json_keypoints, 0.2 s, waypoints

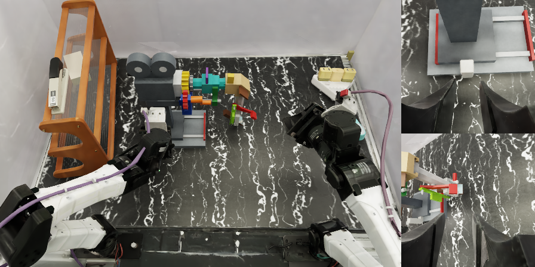R 280 -221 234, 91 16 -38, -9 -82 -57, 35. L 297 154 113, 89 -3 -46, -3 -100 1, 27. Camera -172 -4 921, 52 4 -85, 2 -100 -4
{"right": {"points": [170.8, -240.7, 279.9, 282.5, -198.8, 249.6, 277.4, -243.4, 218.4]}, "left": {"points": [190.6, 157.6, 168.9, 296.4, 130.5, 113.6, 297.7, 177.9, 113.2]}}

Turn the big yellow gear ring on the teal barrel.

{"right": {"points": [176.4, -230.0, 269.4, 291.5, -192.1, 248.2, 284.4, -229.9, 210.6]}, "left": {"points": [196.4, 154.7, 208.0, 301.2, 141.3, 150.3, 301.4, 161.3, 149.6]}}
